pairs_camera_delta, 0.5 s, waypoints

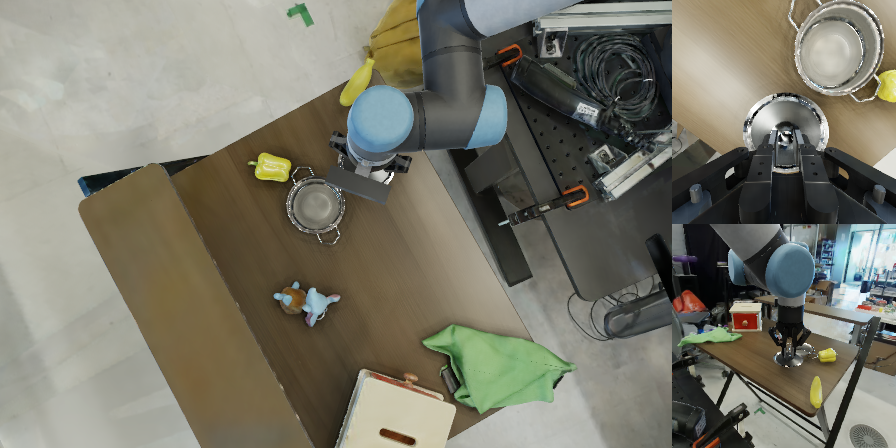R 52 -104 1044, 0 8 100, -94 -33 2, 16. Camera 1105, 0 -8 -100

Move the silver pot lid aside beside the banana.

position x=-8 y=-27 z=+43 rotation rx=+0.0 ry=+0.3 rz=+0.0 grip=-16
